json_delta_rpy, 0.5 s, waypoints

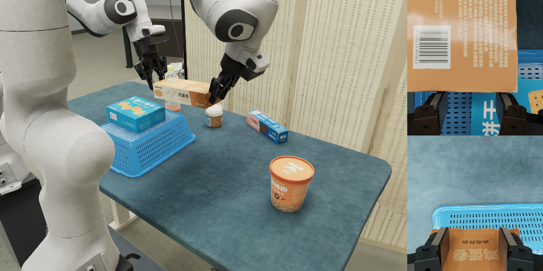R 526 -197 249, -5 41 -91, -100 -8 2, 42. L 495 54 239, 1 -36 -93, -100 -8 3, 42. Camera -188 -780 626, 65 58 -49, 67 -74 -1

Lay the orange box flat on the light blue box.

{"right": {"position": {"x": -54.8, "y": 95.4, "z": 0.5}, "rotation": {"roll": -0.5, "pitch": 0.0, "yaw": 0.6}}, "left": {"position": {"x": -36.0, "y": 44.8, "z": 9.3}, "rotation": {"roll": -2.9, "pitch": -1.2, "yaw": 0.2}}}
